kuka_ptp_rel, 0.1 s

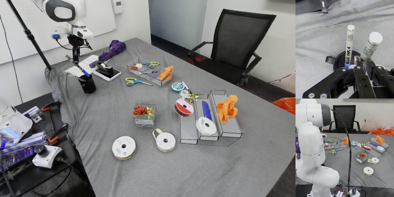R joints -14 1 30 -136 12 119 26, 384 152 201, -35 11 -93, 33 95 -1, 13. Camera 301 -730 599, 38 63 -68, 81 -58 -8

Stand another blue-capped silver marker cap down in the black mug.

PTP_REL {A1 0.07, A2 1.71, A3 -0.09, A4 -0.34, A5 -0.76, A6 2.08, A7 0.31}
GRIP(0.1)
